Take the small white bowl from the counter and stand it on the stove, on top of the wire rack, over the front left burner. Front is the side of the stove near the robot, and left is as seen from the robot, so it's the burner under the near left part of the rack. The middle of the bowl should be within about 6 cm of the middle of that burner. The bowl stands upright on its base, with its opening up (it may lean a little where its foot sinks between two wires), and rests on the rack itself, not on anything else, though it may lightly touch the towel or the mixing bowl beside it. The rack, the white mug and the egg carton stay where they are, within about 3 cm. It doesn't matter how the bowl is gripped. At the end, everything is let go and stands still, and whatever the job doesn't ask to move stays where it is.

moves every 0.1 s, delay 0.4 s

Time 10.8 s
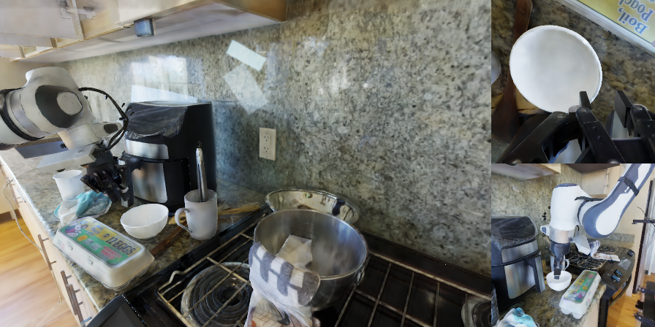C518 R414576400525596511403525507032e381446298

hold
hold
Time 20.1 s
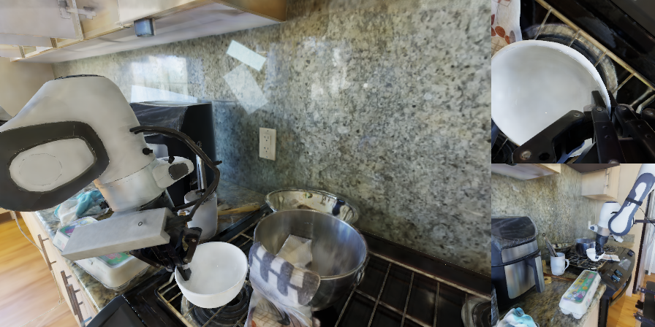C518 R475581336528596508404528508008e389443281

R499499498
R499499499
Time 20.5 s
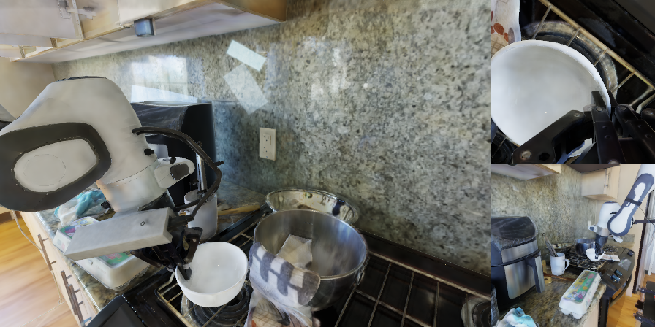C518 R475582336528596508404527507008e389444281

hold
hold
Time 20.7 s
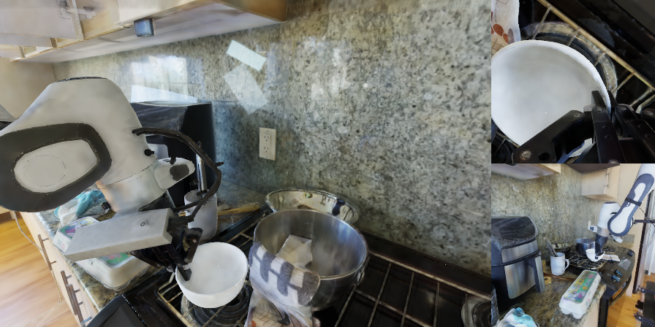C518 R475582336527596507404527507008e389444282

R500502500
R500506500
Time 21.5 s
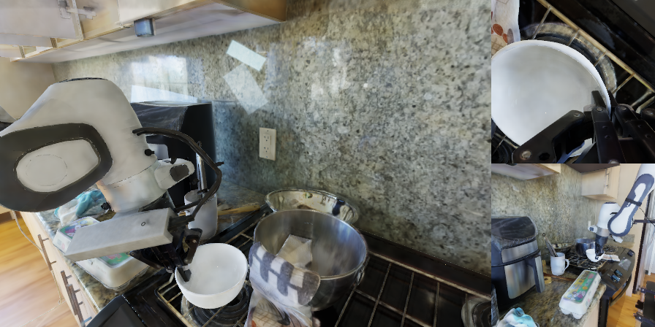C518 R474582336527596507404527506008e390444282

R504506503503501499493
R503506504503501499493
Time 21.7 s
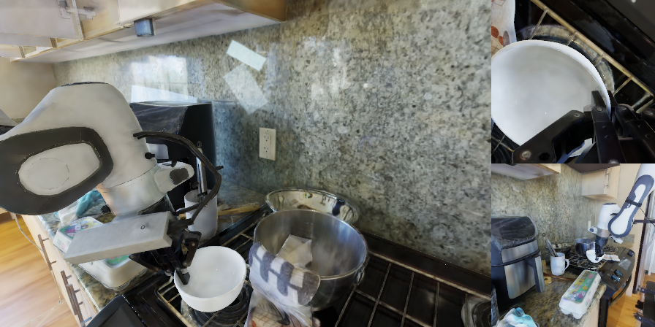C518 R474584335527596506404526506008e390444282

R503505504503501499493
R503504503503501499493
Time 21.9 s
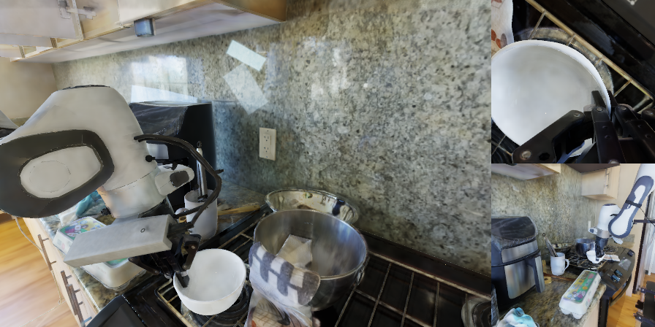C518 R474585335526596505404526506008e391444282

R503504503502501499493
R503503503502501499493
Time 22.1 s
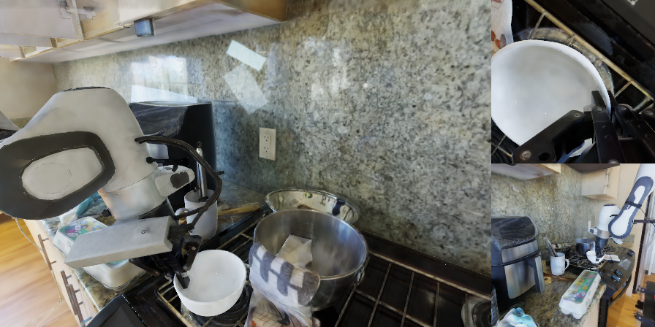C518 R474585335526596505404526506008e391444283

R503503503
R502503502
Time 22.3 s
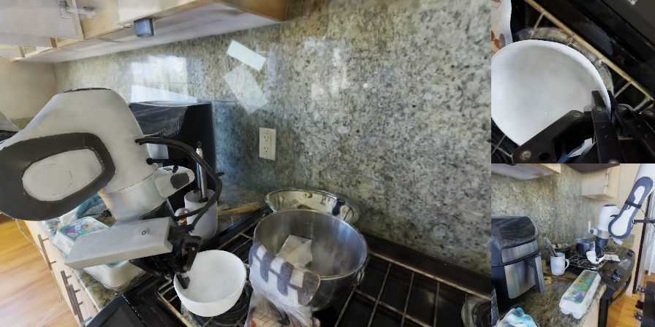C518 R474585335526596505404526506008e392445283

R500502502
R500500502
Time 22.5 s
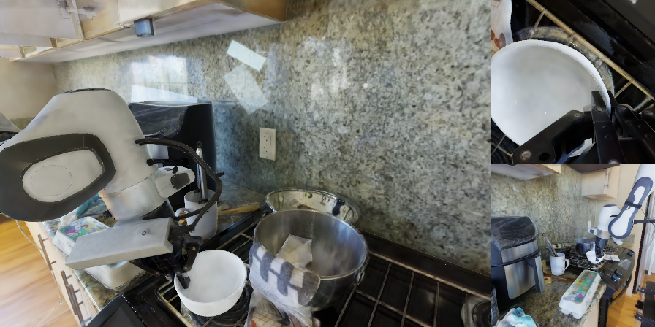C518 R474586335527596506404526506008e392445283

R499499502
R499499501
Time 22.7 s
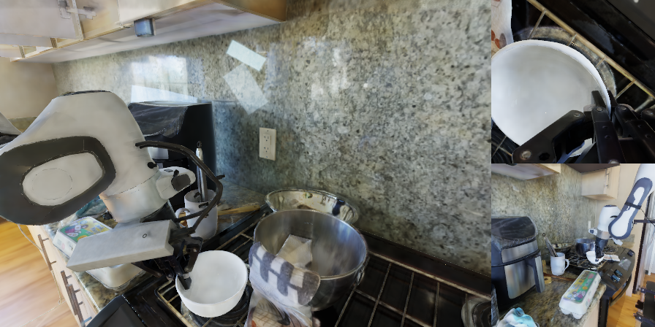C518 R475586335527596507404526507008e392445283

hold
hold
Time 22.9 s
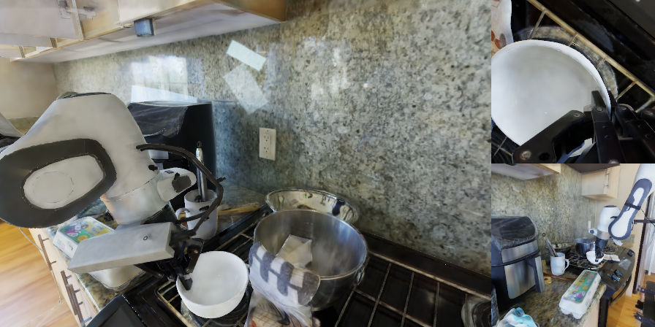C518 R475586336527596507404527507008e393445283

hold
hold
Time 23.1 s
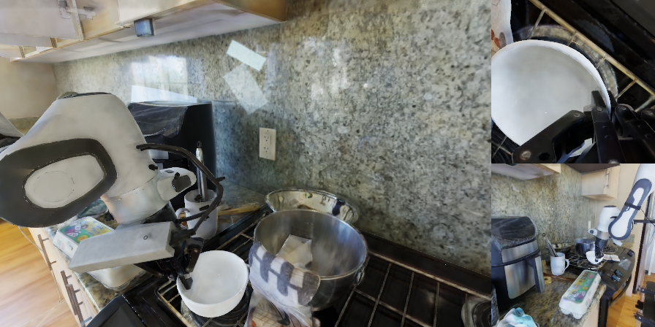C518 R475586336527596507404527507008e393445284

hold
hold
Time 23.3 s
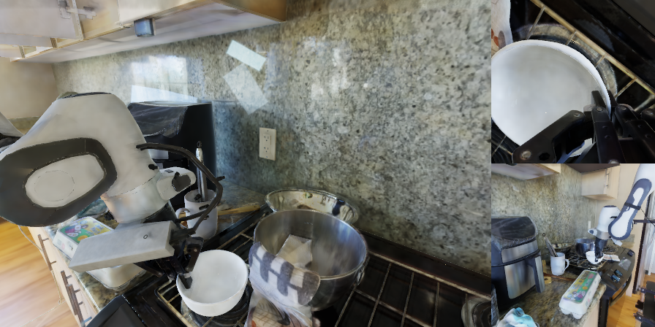C518 R475586336527596507404527507008e393445284

R499500500500500500525
R499500500500500500525
R499500500500500500524
R498501499500500500514
R497501498500500500505
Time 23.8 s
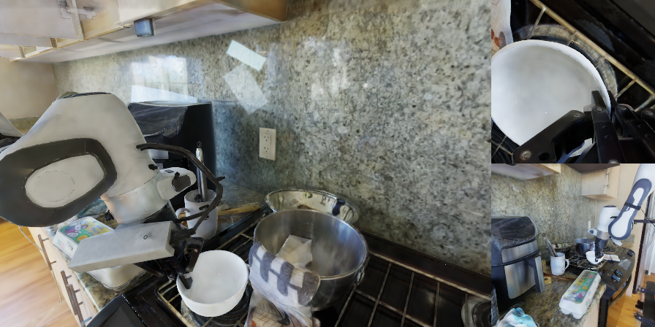C518 R475586336527596507404527507009e393445284

R497501498
R497501498
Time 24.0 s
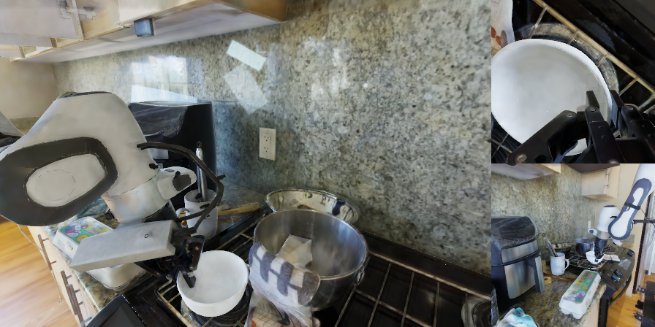C518 R475586336528596507404527507023e393445284

R497501499
R497501499
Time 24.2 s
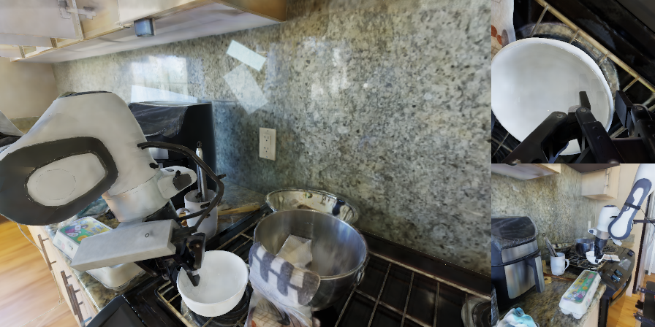C518 R475586336528596507404527507033e393445284

R497501499
R498501499
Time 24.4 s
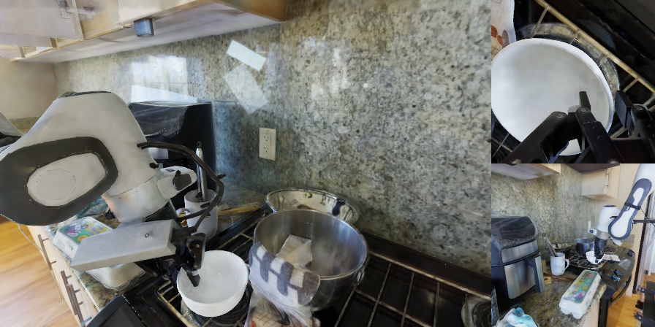C518 R475586336528596507404527507033e393445284

hold
R497492500
R496485499
R490469498500500500540
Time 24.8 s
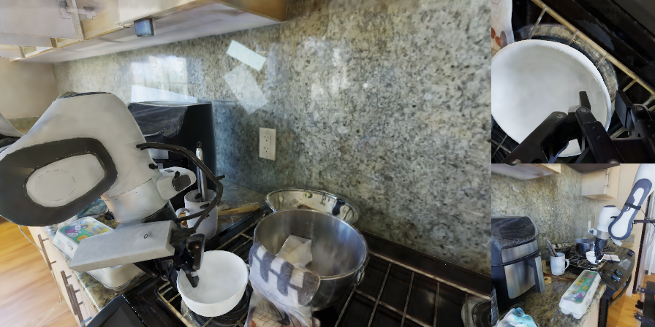C518 R475586336527596507404527507033e393445284

R485457497500500500540
R478444495499500501540
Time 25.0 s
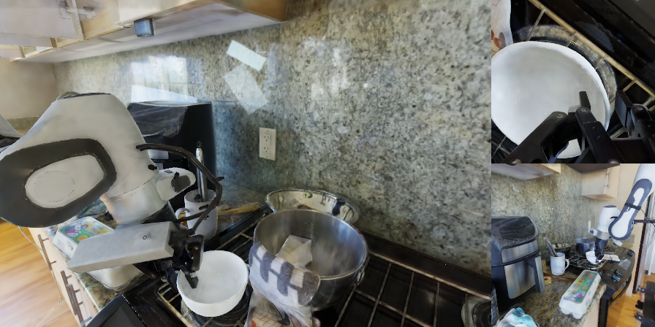C518 R475587336527596507404527507033e393445284

R472437493499499501540
R472443492499498502535
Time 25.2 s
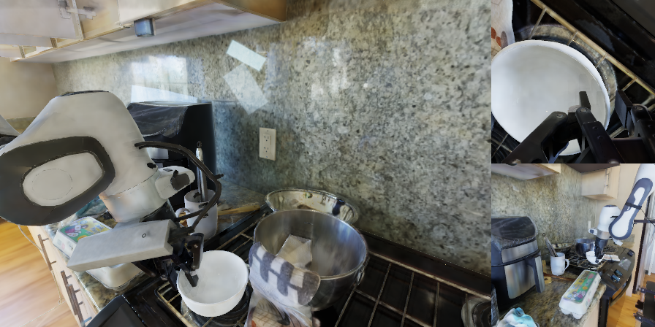C518 R475585336528596507404528507035e391445283

R473452492499498502526
R480470493499498502517
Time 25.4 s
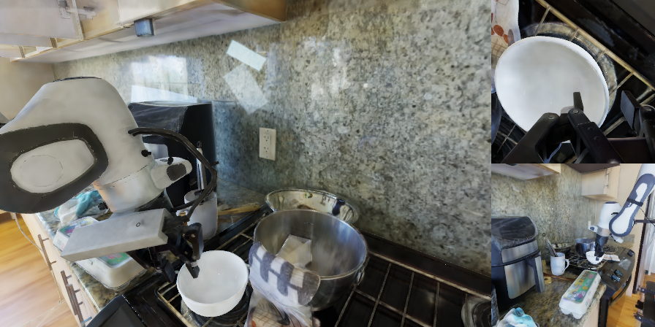C518 R474580336529595508404528508050e387443280

R486486495499498502508
R491496497499498502500
